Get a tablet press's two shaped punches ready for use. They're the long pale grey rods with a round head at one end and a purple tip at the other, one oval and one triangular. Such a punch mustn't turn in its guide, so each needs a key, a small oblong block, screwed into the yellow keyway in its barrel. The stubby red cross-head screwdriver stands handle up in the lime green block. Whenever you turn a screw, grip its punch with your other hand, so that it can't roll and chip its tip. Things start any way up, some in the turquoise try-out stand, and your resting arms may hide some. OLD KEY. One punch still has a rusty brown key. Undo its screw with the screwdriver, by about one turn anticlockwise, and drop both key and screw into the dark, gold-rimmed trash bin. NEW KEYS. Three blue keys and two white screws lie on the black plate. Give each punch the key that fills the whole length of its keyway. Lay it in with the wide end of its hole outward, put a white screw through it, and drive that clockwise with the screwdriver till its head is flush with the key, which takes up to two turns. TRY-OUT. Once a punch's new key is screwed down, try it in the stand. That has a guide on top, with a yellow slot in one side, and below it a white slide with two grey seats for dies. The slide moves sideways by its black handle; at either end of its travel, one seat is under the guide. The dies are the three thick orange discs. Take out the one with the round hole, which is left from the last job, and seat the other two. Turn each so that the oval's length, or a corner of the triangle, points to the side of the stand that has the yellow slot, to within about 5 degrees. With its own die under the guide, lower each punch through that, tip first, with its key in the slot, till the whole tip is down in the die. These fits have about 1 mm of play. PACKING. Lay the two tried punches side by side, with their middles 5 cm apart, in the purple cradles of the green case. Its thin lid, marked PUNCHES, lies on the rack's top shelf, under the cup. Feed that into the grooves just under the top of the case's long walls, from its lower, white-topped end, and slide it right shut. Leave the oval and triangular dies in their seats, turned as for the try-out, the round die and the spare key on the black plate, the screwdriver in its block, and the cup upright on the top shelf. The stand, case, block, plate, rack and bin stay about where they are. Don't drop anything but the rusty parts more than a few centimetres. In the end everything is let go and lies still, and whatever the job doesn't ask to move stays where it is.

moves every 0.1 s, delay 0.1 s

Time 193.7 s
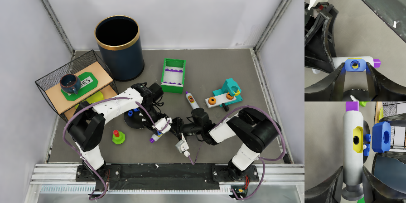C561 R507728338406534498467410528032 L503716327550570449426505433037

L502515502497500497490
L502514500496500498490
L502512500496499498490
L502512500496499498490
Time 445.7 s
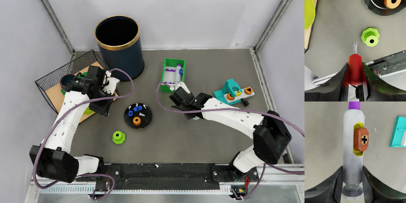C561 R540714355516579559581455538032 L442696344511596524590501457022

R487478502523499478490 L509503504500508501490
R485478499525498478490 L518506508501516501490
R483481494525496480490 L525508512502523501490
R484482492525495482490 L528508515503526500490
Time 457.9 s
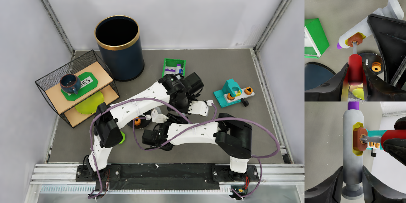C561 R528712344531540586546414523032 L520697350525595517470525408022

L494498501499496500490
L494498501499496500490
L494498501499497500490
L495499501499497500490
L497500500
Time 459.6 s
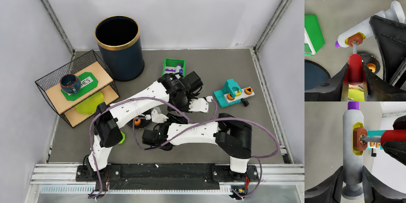C561 R528712344531540586547415523032 L520697350526595518489521403022

L503502499481436489490
L502502498480431488490
L503502497479429488490
L503502497479428487490
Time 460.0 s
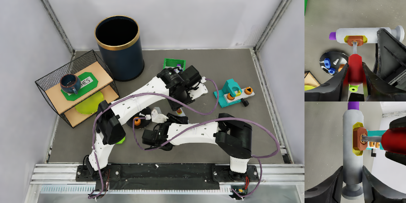C561 R528712344531540587546414523032 L520697350526595518557500418022

L504502498479427487490
L504502498479427487490
L504502498479427487490
L504501499480427486490
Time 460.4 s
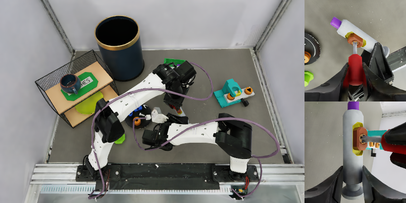C561 R529713344531540587546414523032 L520697350525595518592482466022

L505501499480427486490
L505501500480428486490
L505500501480428486490
L505500501480428486490
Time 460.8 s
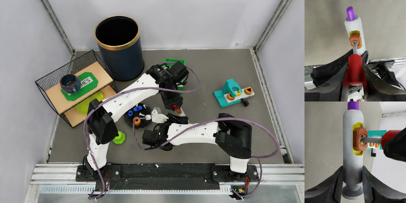C561 R529712344531540587546414523032 L520697350525595518589470535022

L505500502482435487490
L505500502484443489490
L505500502489461492490
L505500502494476495490
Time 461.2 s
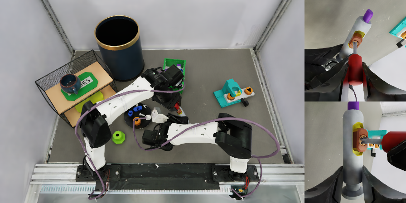C561 R529712344531540586546414523032 L520697349525595516552473581022

L504501502498488497490
L504501501500494499490
L503500500503504501490
L503499500505513502490
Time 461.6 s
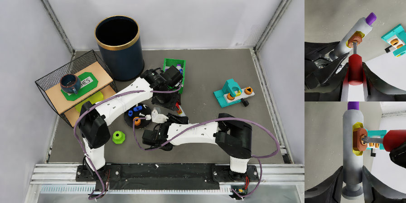C561 R529712344531540586546414523032 L521697350525595516542474587022

L501496500505513502490
L500492500504511502490
L500487499503508502490
L498484498503506501490
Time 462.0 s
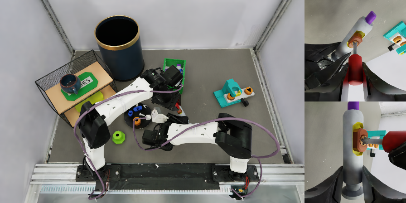C561 R529711344531537588545413521032 L520696350526595517549472583022

R499503499 L499487498502505501490
R499505498497501501490 L499492497501504501490
R499505498497501501490 L500492498502504501490
R499505498497501501490 L501492498502504500490
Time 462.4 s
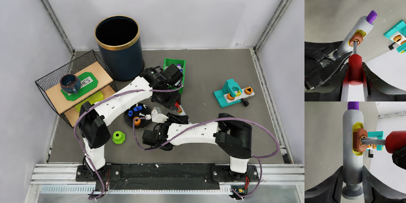C561 R529711344531536588545413520032 L520695349525595517549473582022

R499505498497501501490 L501492498502504500490
R500505498497501501490 L501492498501504500490
R500505498 L501493499501503500490
R500505498 L501495499
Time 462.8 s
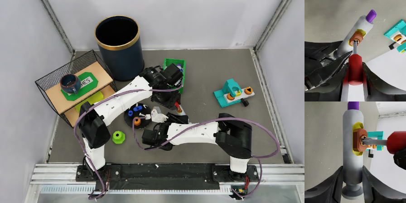C561 R528711344531537587545413521032 L520693349525595517551472581022

R500505498
R500504499
R500503500
R500502500
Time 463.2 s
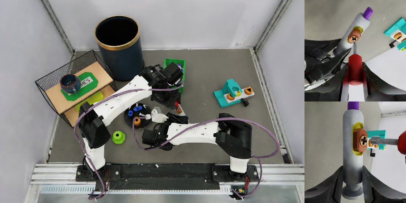C561 R528712344531539587546414522032 L520692349525595517552472581022

hold
hold
hold
hold
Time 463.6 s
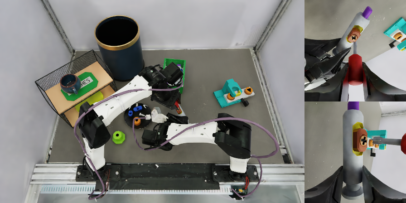C561 R528712344531539587546414522032 L520692349525595517552472581022

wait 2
L501501501503513502490
L500500500506525504490
L500499500511545507490
L499496498515560509490
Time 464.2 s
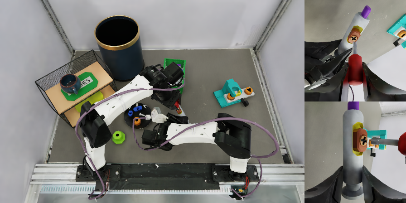C561 R528712344531539587546414522032 L520693349525595517565470570022

L497496497517571510490
L494497496518576511490
L492499495518579512490
L491499494518580512490
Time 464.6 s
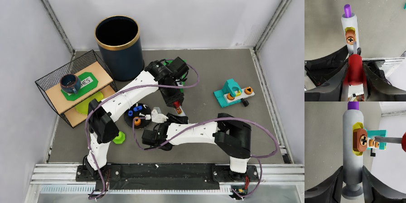C561 R528712344531539587546414522032 L521693351527595517595471511022

L492499493519581511490
L493499493519581510490
L496499492519582509490
L499499493520583508490
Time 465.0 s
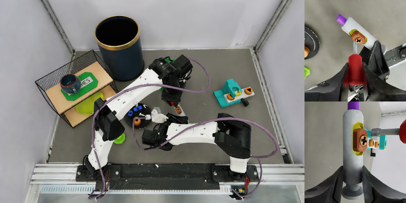C561 R528712344531539587546414522032 L518693351527595515579487441022

L501499495520582507490
L501500496521582506490
L501501497521582506490
L502500497521582504490
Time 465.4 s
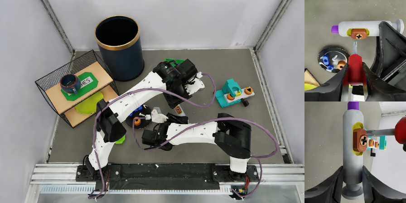C561 R528712344531539587546414522032 L516696350525596510518505402022

L505491498520574500490
L508485499519566496490
L510483498513546494490
L511485497508529494490
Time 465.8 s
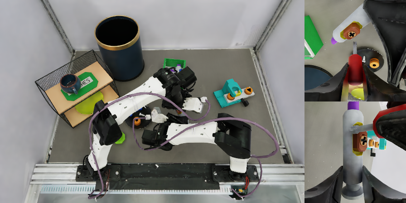C561 R528712344531539587546414522032 L515697351525596508457518412022

L511487496504516494490
L509490494502510494490
L508490492501507494490
L508491492500505494490
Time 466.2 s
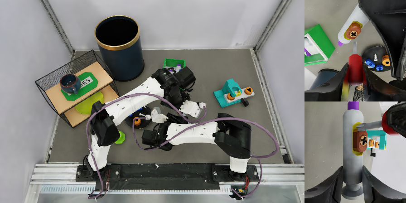C561 R528712344531539587546414522032 L516696352527596508448522418022

L506491492499503495490
L504492494499502496490
L501496497
hold
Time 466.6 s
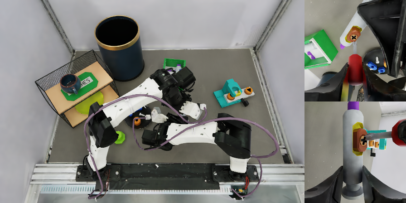C561 R528712344531539587546414522032 L518694350532595507446524420022

hold
L499502500
L499502501
L499502501
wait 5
L501504501499496500490
L503506501498493500490
L503508501498492500490
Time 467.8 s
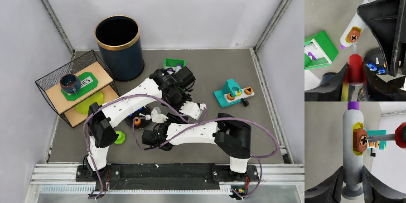C561 R528712344531539587546414522032 L518694350533594507447524419022

L504509502498493500490
L504511502498495501490
L504512502499496501490
L504512502499497501490
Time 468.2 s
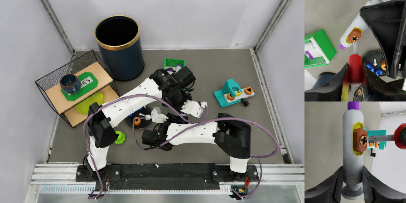C561 R528712344531539587546414522032 L518694350534594507451524416022

L503512502
L503509502
L503508502
L502508501
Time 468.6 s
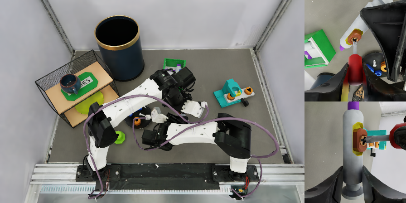C561 R528712344531539587546414522032 L519695350534594507452524415022

L502508501
L502508501
L501507501
L501505501
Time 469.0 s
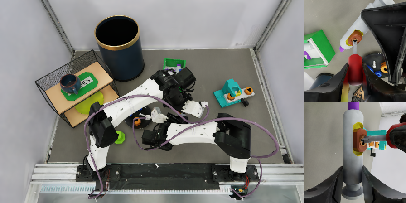C561 R528712344531539587546414522032 L519697351533594507453523415022

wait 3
L500502500
L500503500
L501503500496489500490
L500503500492477499490
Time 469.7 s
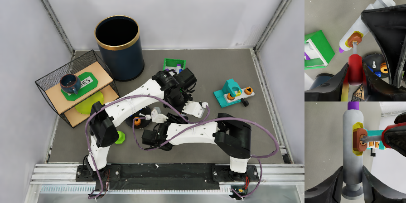C561 R528712344531539586546414522032 L519697350532594507454522414022

L501502501486459497490
L501501501481446496490
L500501501477437495490
L500501499474432494490
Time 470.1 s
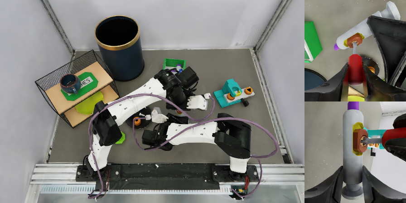C561 R529713344532540586545414523032 L520697350532594509492512401022

R499499501 L499501499473429494490
L499501499472428493490
L499501499472427494490
L500500500472427493490
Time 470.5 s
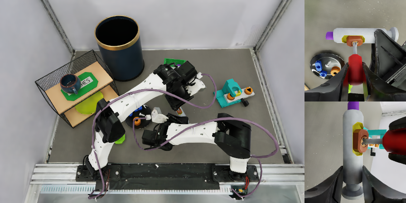C561 R529713344532540586546414523032 L520697350532594509554490417022

L501500500472427493490
L501501500472428493490
L500501499472428493490
R500497502 L500499500473427493490
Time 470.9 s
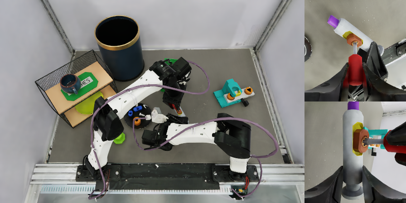C561 R529713343532541586546414524032 L520698350532595508592472473022

R500496502 L502498501473427493490
R500496502 L502497502473427493490
R500496502 L502497503474427493490
R500497502 L501497504474427493490
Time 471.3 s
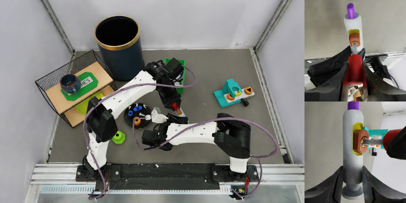C561 R528713343531541586546415524032 L520697350532595508581469550022

R500497502 L500498504476434494490
R500497502 L500498504479441494490
R500497501 L500498505485460496490
R500497501 L500498504491474497490
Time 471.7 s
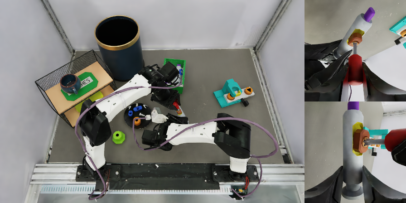C561 R528713343531541586546414524032 L520697350532594507547477586022

R501497501 L500499503495486499490
L499500502498493500490
L498499501501503500490
L498499500504511501490
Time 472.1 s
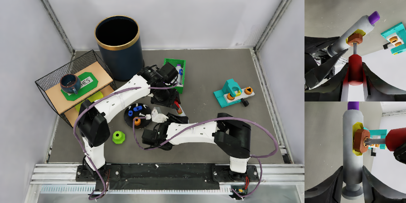C561 R529713344532540586546414523032 L521697351532594507537480591022

L496495500504511501490
L495491500503509501490
L493487500502506501490
L492485499501504501490
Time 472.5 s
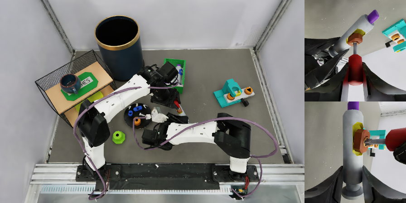C561 R529712345532537587545413520032 L520695351533594508543477587022

R500503497 L492488498500504502490
R500506496496500501490 L492491498500503502490
R500507496496500501490 L493493498500503501490
R501509497495501501490 L494495499500503501490
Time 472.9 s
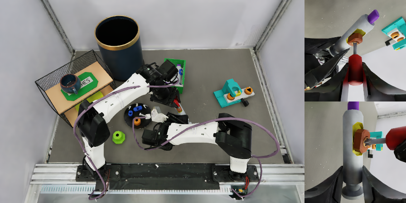C561 R528710345531535588546413519032 L520694351533594509544477587022

R501509497495501500490 L494495499500503501490
R501509497495501500490 L494495499500503501490
R501508497495500500490 L495495498
R501508497496500500490 L497495497
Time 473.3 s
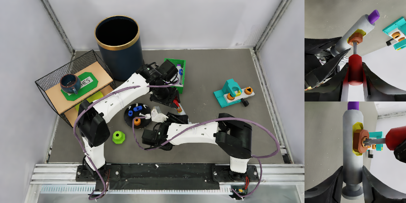C561 R528710345531536588546413519032 L519694350532594508546477586022

R501508497496500500490 L498496498
R502505497497501500490 L500496500
R502503498 L501496501
R502502499 L502496502
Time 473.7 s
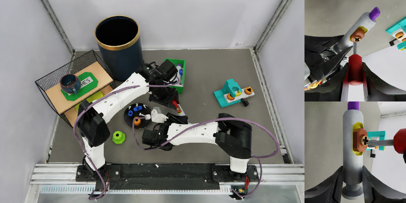C561 R528712344530538587547414522032 L519693349531595507548478585022

L502497502
L501498502
L501498502
L501498502
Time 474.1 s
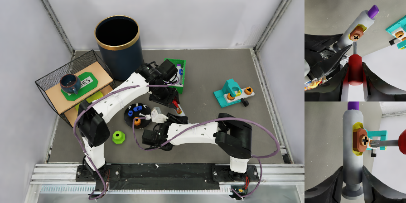C561 R528712344531539587547414522032 L519693349531595507548478585022

L501498502
L501498502
L501498502
L501499502
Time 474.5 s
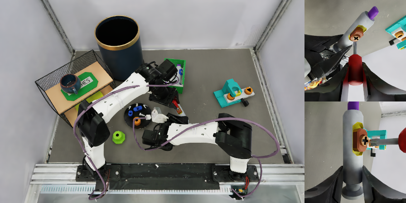C561 R529712344531539587546414522032 L519693350531595507547478585022

L501499501
hold
hold
hold
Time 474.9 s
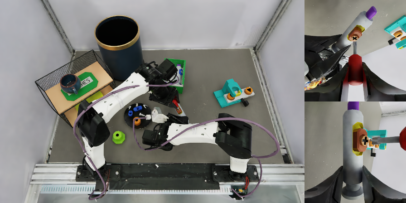C561 R529712344531539587547414522032 L519693350532594507547477585022

hold
L499499499504511502490
L499498499508523503490
L499497498514542505490
L497501497518557508490
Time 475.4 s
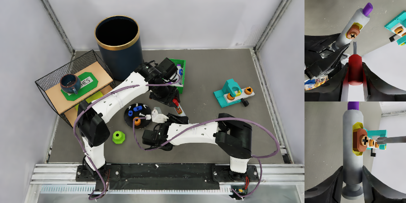C561 R529712344531539587547414522032 L520689351535593510557470576022

L495510496520567512490
L492516494522572515490
L490518492522575515490
L489517492523576515490
